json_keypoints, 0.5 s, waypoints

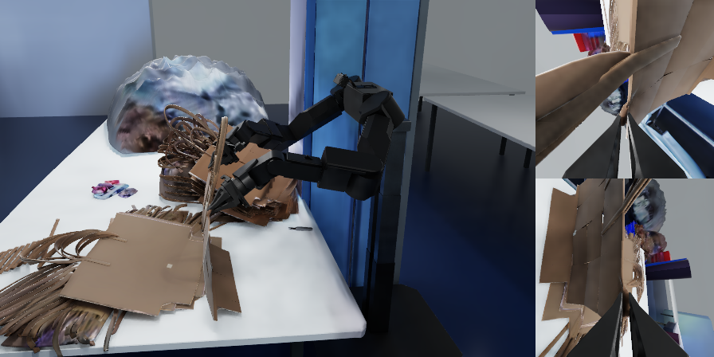R 592 146 331, 62 62 -48, 61 0 79, 9. L 584 539 338, 80 33 -51, -54 0 -84, 8. Camera 540 1791 884, -9 -94 -34, -100 9 0
{"right": {"points": [516.7, 71.4, 388.7, 582.8, 145.6, 319.9, 600.4, 145.5, 342.6]}, "left": {"points": [488.3, 500.0, 398.9, 576.3, 539.5, 326.0, 591.5, 539.4, 349.9]}}

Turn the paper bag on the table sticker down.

{"right": {"points": [532.8, 75.3, 429.2, 605.9, 149.0, 368.1, 617.1, 149.0, 384.7]}, "left": {"points": [505.0, 501.3, 434.4, 597.7, 541.7, 369.0, 607.7, 541.7, 386.3]}}
